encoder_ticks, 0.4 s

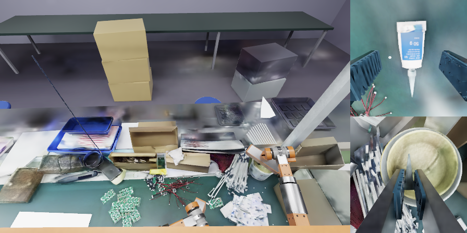R joints 112 -82 -88 -77 -12 77 42, 497 -462 134, 35 -35 -87, -72 -70 0, 11. L joints -86 -115 155 -65 10 82 50, 209 -89 55, -4 -11 -99, -89 46 -1, 71. Torso joints 359. Base. Camera 60 -1 954, 69 0 -73, 0 -100 0
3318,1121,1051,1167,1907,2926,2529,11,1075,736,3812,1309,2160,2976,2621,71,359,0,0,2048

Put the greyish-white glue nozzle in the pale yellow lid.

3336,1134,1055,1246,1916,2865,2529,0,1085,716,3776,1399,2182,2901,2623,71,359,0,0,2048
